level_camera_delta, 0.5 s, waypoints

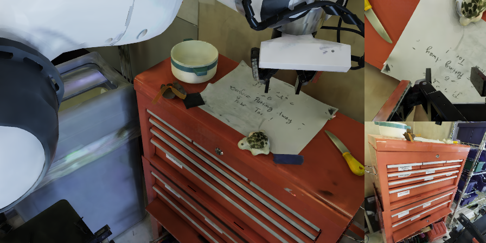R 207 432 542, 9 99 14, -99 7 16, 55. Camera 532, 0 70 72, 100 0 0

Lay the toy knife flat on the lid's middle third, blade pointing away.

R625530371491459490499
